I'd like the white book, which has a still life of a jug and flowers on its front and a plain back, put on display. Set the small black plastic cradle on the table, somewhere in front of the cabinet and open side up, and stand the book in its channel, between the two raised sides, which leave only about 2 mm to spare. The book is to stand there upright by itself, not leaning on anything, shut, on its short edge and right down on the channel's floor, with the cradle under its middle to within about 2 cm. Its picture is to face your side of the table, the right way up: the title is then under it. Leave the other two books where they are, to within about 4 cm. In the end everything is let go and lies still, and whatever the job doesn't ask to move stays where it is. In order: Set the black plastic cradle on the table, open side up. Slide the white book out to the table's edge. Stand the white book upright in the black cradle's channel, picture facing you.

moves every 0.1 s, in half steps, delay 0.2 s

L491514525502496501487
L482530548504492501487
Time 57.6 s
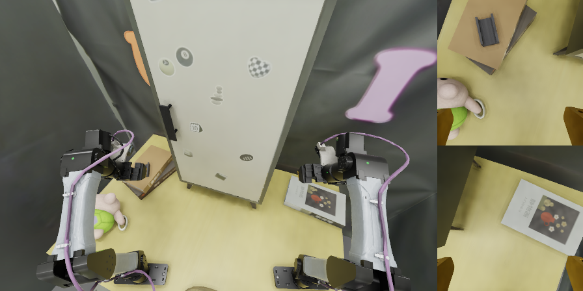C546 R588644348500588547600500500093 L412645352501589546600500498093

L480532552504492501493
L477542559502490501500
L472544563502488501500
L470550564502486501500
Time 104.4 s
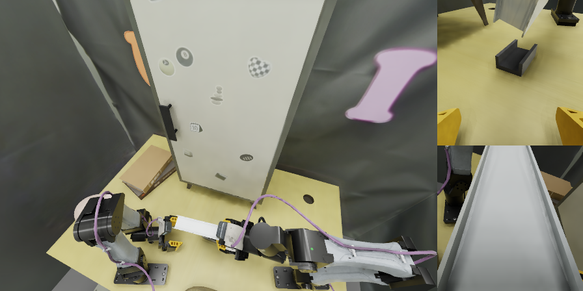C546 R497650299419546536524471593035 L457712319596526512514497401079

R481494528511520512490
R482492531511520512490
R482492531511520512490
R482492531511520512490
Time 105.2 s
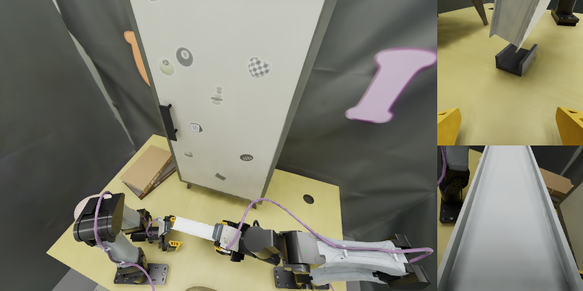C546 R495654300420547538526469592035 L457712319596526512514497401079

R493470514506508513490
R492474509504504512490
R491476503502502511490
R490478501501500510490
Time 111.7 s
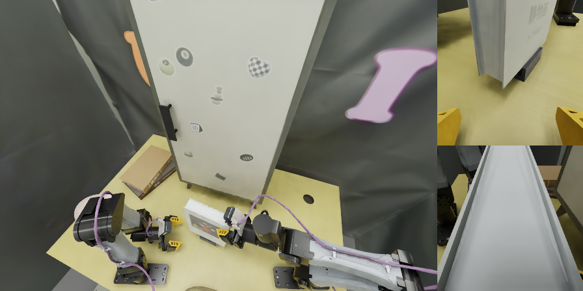C546 R498664311415535538541499591035 L457712319596526512514497401079

R491500489497490505490
R491500489497490505490
R491500489497490505490
R491500489497490505490
R491500489497492505490
R491498489498492503490
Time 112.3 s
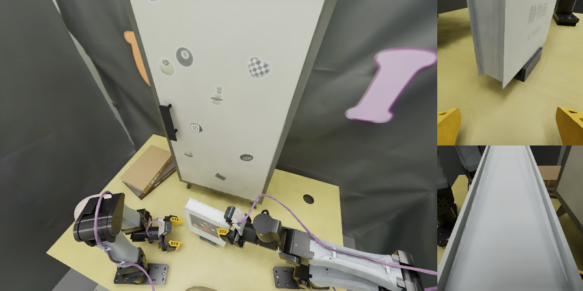C546 R498664312414535538540500591035 L457712319596526512514497401079

R492498490498494503490
R493498493
R495498497
hold
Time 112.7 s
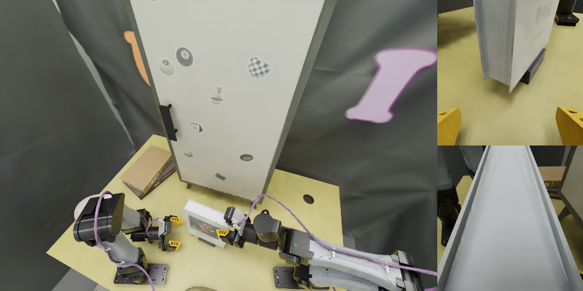C546 R497664311413534535538501593035 L457712319596526512514497401079

hold
hold
hold
hold
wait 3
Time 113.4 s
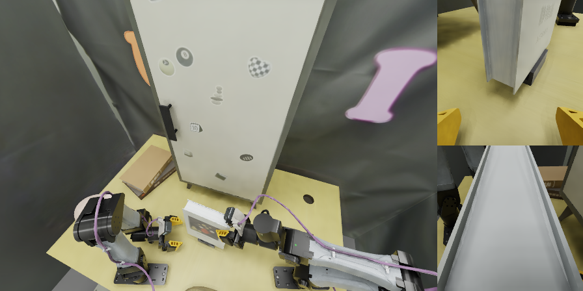C546 R497664310413534535537502593035 L457712319596526512514497401079

hold
R496492502507504500490
R494486501514506497490
R489480495519508496490
R486472493523508494490
R485468490524508492490
R487464494524508492490
R493464500521508494490
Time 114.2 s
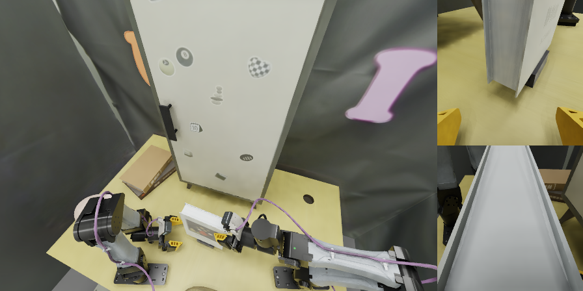C546 R495664307413534536537496593035 L457712319596526512514497401079

R498462503519508496490
R498460503516508498490
R497458501516506498490
R497456501516506498490
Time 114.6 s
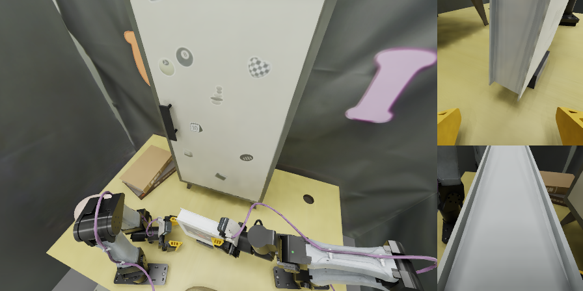C546 R493664304414534537536490593035 L457712319596526512514497401079

R497454498514506500490
R497454501514506500490
R498454506513506502490
R499454512511508502490
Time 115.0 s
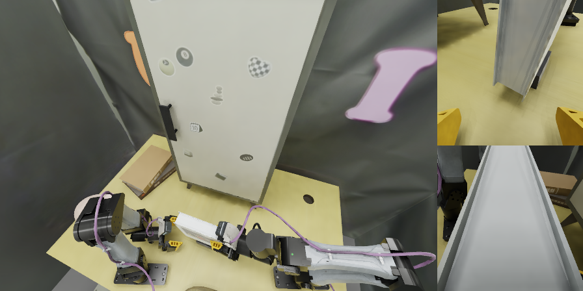C546 R492664302414535537534487593035 L457712319596526512514497401079

R501454513509508504490
R503454514509508504490
R503454514509508504490
R500454514511508505490
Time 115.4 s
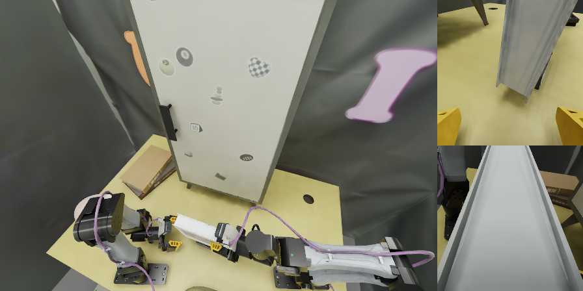C546 R492664301414536536533486593035 L457712319596526512514497401079

R498452513511508509490
R497458512508506513490
R497472508505504511490
R498484503503502507490
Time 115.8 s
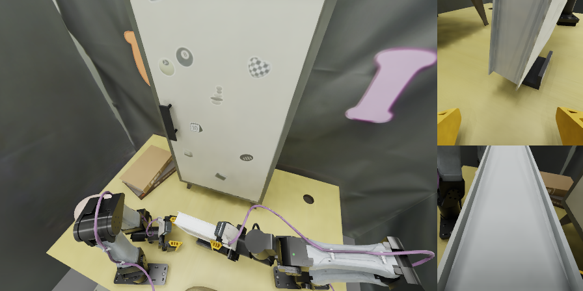C546 R493661302416536540535483592035 L457712319596526512514497401079

R497486501500500507490
R496486499500498507490
R497486498500498507490
R497486498500498507490
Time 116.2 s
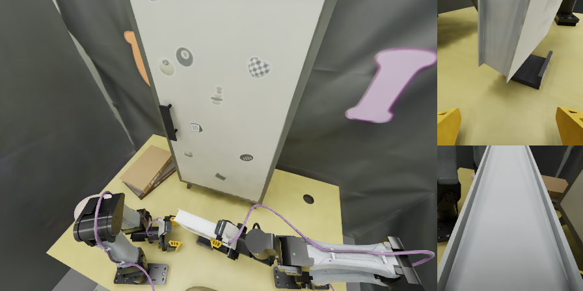C546 R493660303416535541537481591035 L457712319596526512514497401079

R490482493499496509490 L498502492498500503500
R482480488499492509490 L495504482494502508500
R482480488499492509490 L495504482494502508500
R480484487499492509490 L492502476492502509500
R478488486499492509490 L492502473493502510500
R477490484499492509490 L492502473493500510500
R478496486499492509490 L492500476495500511500
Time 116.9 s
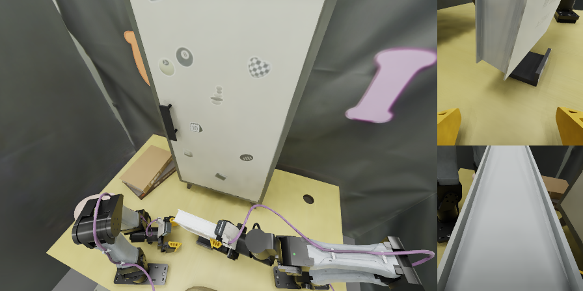C546 R492660303416535541536481591035 L456713318595529512514496401079

R481498489499494509490 L495500475494500508500
R482502491499494509490 L494502472493500507500
R484504492499494509490 L497504472491500506500
R485506490500494507490 L499504476492502504500
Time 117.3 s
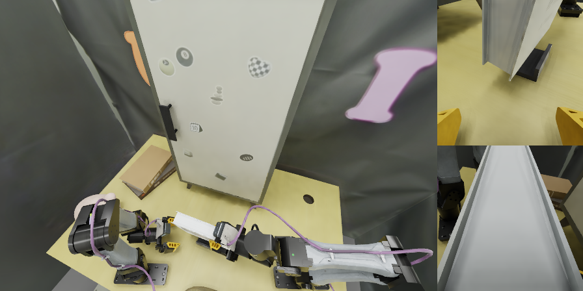C546 R492660302415536540535481592035 L455712317593533514516499401079

R485508490498494506490 L503502478493502503500
R487510491499494504490 L503502478492502502500
R488510492499496504490 L503502481492502502500
R488510492499496504490 L503504481492502502500
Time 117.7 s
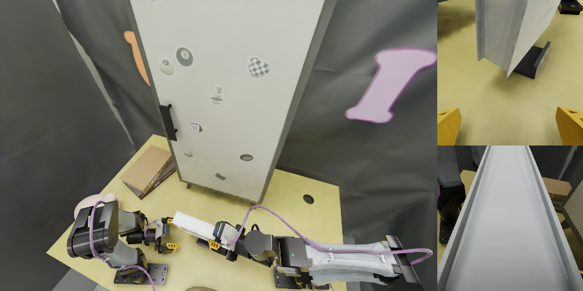C546 R491660302415534540535482592035 L454712317593534515516498401079

R488508492498496506490 L502502482494502501500
R492504494498496506490 L501502488
R492496497499498509490 L502500494
R491484499501498510490
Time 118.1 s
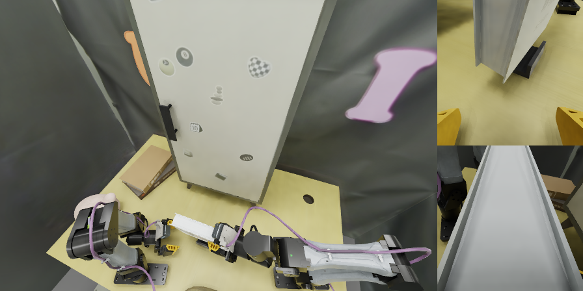C546 R491662301415536538534481592035 L454712314593535513516496401079

R492476502501500513490
R491472503501500513490
R491472503501502513490
R491472503501502513490
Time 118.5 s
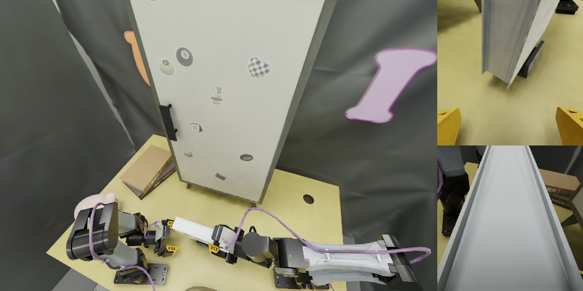C546 R491664300415538537532481593035 L454712314593536513515496401079

R493472503502504516490
R494472501502506516490
R493472496502506516490
R493474493502506516490
R492474497502506516490
R493476500499506516490
R493478503497506515490
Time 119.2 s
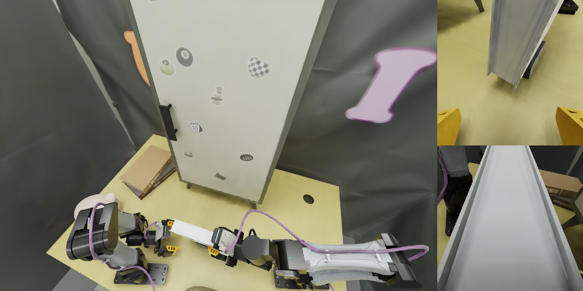C546 R490664298415537536531481593035 L454712314593536513515496401079

R493480503497506515490
R491482499497504515490
R491484496494502516490
R491484496493502514490
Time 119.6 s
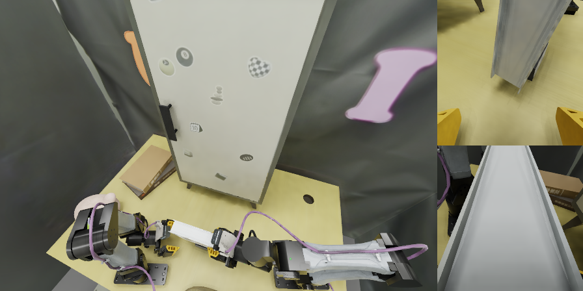C546 R490664297414537536531482593035 L454712314593536513516495401079

R491486499493502514490
R491484499493500514490
R491484499490500515490
R492482502487498516490
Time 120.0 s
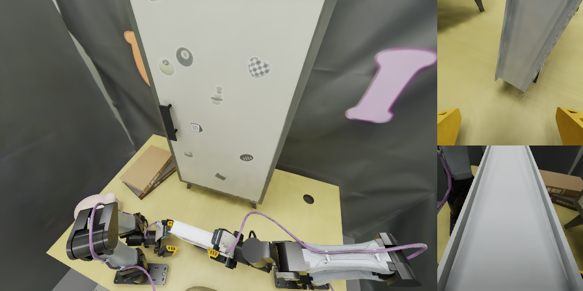C546 R490664297414537535532484593035 L454712314593536513516495401079

R492480504485496519490
R495478511485496519490
R498476518484498521490
R498472518484498521490
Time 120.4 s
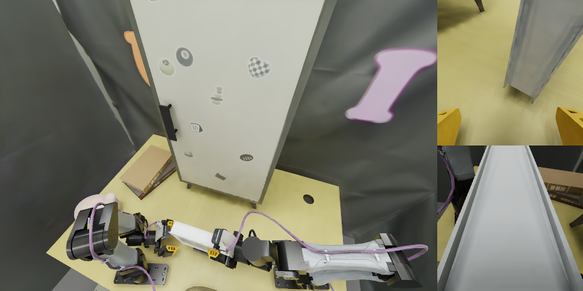C546 R490665297413537533531489594035 L454712314593536513516495401079

R499466516486498522490
R497464512490496522490
R498464511493498522490
R499464512496498521490
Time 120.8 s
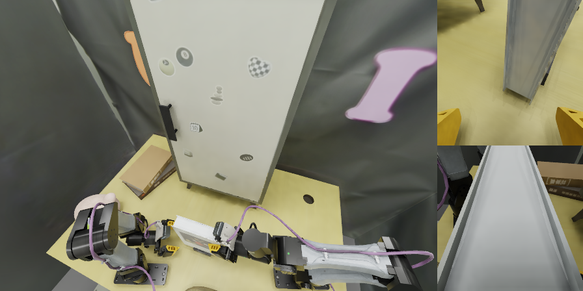C546 R491667301413539531532496595035 L454712314592536513516496401079

R499462512496500521490
R499462512498500521490
R500462507498500521490
R498462503499500519490
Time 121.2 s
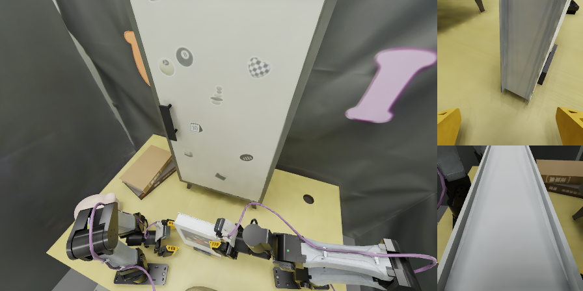C546 R491667303413539531533499594035 L454712314592536513516496401079

R497460501499500519490
R497462501499500519490
R497460501499500519490
R497462501499500519490
R497462501499498519490
R496462499501498517490
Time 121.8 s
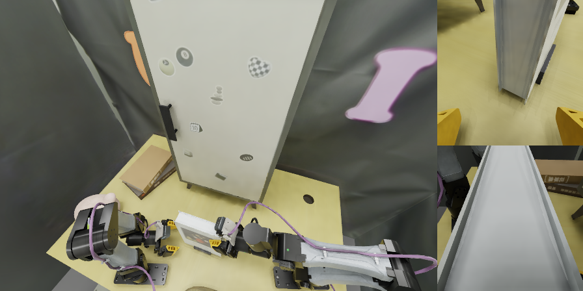C546 R491668304413539531533499594035 L454712314592536513516496401079

R493464500503498517490
R491468499503498514490
R490472501504500512490
R490472501504500512490
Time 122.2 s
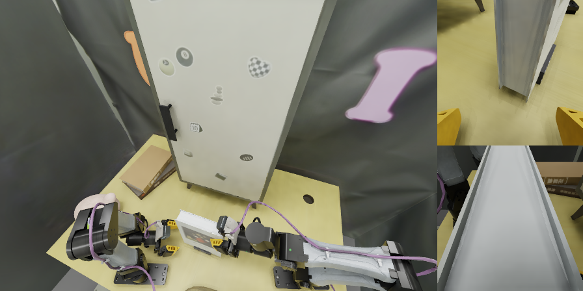C546 R492666304413537531534501594035 L454712314592536513516496401079

R490472501504500512490
R492480502503500509490
R492484502503500507490
R493488503
R494494501501500503490
R494500501500500500490
R494502501
R494506501499500497490
R494506501
R494504501
R494502501
R493502503
R493500503
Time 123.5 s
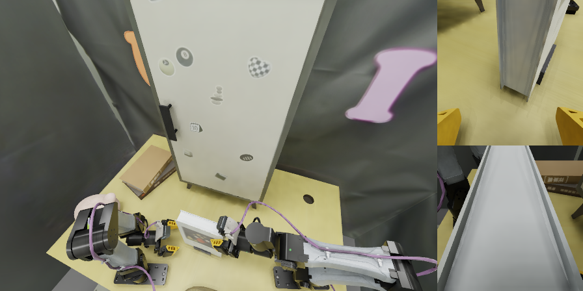C546 R492667304413538531534501594035 L454712314592536513516496401079

R493498503
R493498503
R494494501
R494494501
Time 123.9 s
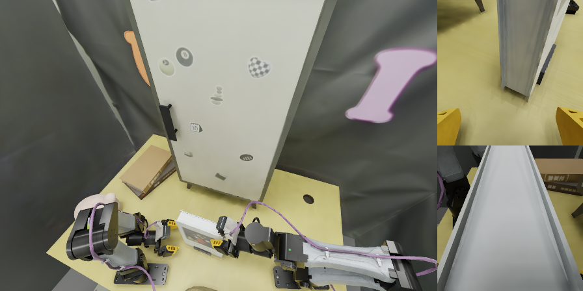C546 R492667304413539531534501594035 L454712314592536513516496401079

R494494501
R494494501501500503540
R496494502501500503540
R499500502500500500540
R515564496494500477517
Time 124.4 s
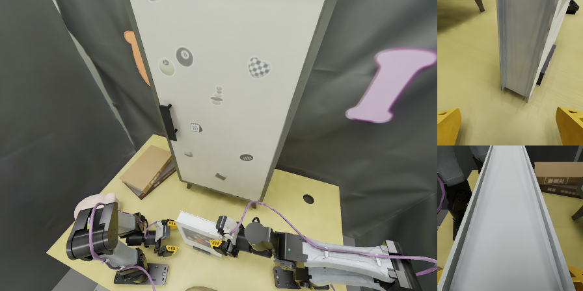C546 R491662304411532531534502594056 L454712314592536513516496401079

R523604494489500462512
R523608494489500462505
R523606494489500462500
R523594494490500465500
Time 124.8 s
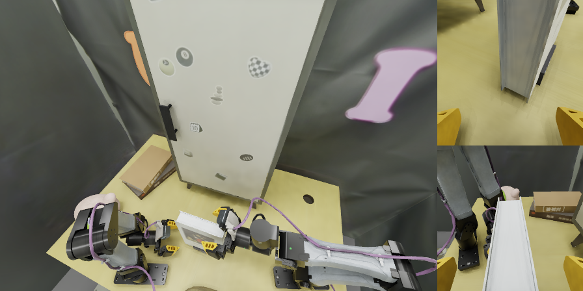C546 R488654305408521532533503594089 L454712314592536513516496401079

R521572494492500468500
R518560495493500474500
R517556497493500474500
R535546490494502477500
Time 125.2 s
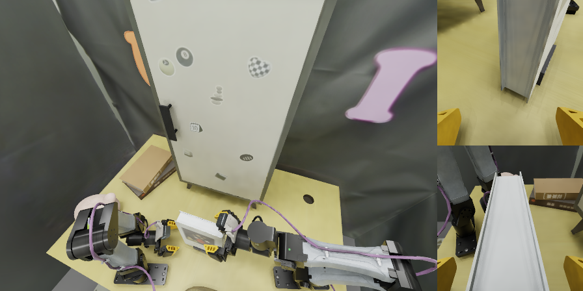C546 R490661304410529532533502594089 L454712314592536513516496401079

R553538485494502477500
R572524478496502481500
R577514479497502483500
R571518480497502483500
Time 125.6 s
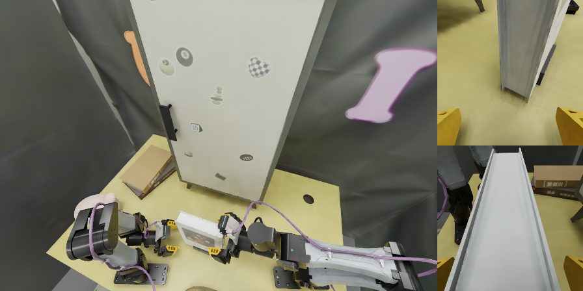C546 R494664303412535531534502594089 L454712314592536513516496401079

R549530484496502481500
R553518482497500486500
R560496478500500493500
R553492482
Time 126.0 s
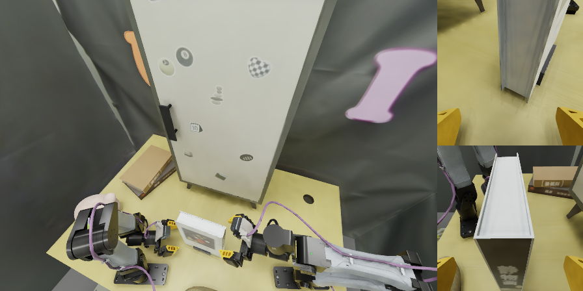C546 R502661300411535530533502594089 L454712314592536513516496401079

R535502490
R517518499499504490500
R512524501499504487500
R511520502499504490500
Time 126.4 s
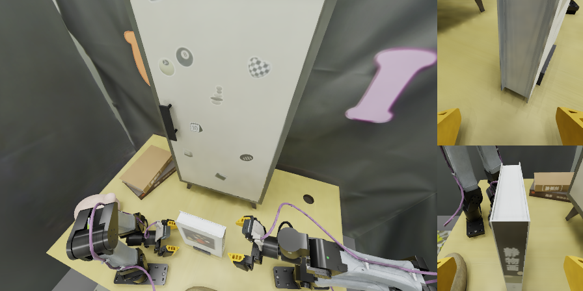C546 R508657298409531529532503595089 L454712314592536513516496401079

R511520502501504488500
R509516501499504490500
R507510500500502493500
R504502501
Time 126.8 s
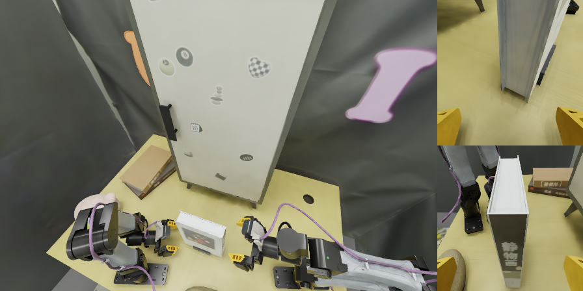C546 R509659298411534530533502594089 L454712314592536513516496401079

R502496501
R499492502
R497490501
R497490501
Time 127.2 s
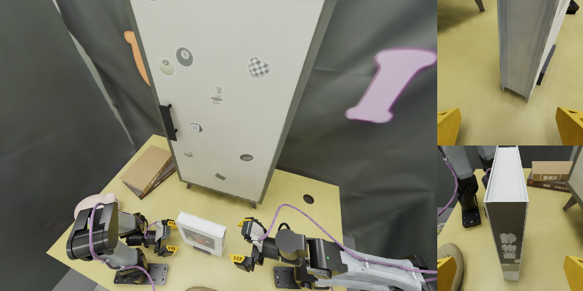C546 R510661298412537531533501594089 L454712314592536513516496401079

R497490501
R497490501
R497490501
R497490501
R497490501
R497492501
R498496499
hold
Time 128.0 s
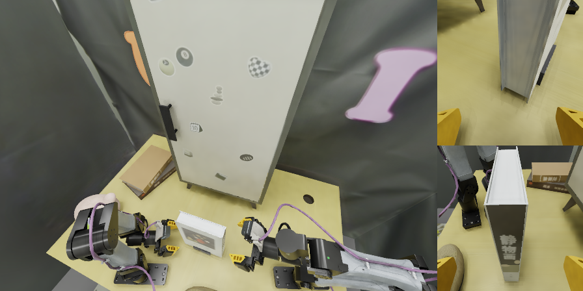C546 R510660298412536531533501594089 L454712314592536513516496401079

hold
hold
hold
hold
